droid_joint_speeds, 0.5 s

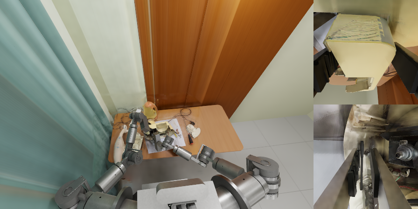R joints 140 -101 -133 -42 -6 56 -38, 557 75 45, 66 26 -70, 72 5 70, 13. L joints 25 111 -110 -45 8 95 -120, 626 91 162, 7 -50 -86, 99 14 0, 55. Camera -58 69 1350, 63 -4 -77, -10 -99 -3

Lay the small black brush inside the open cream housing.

[-0.18, 0.11, 0.02, -0.61, -0.04, 0.41, -0.07, 0.71, 0.02, -0.04, 0.13, -0.06, -0.12, 0.06, -0.05, 0.15]
